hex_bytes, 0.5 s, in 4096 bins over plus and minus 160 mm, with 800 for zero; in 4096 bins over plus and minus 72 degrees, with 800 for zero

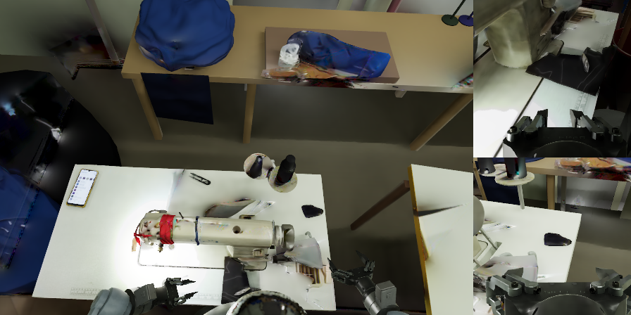R 386 1070 220, -20 59 78, 97 1 24, 103. L -117 1144 121, 69 69 24, 33 0 -94, 33. Camera 1199, 2 87 49, 100 -2 0

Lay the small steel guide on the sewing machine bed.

800800800800800800000AF7A5FBFB8177AC7EDAF7
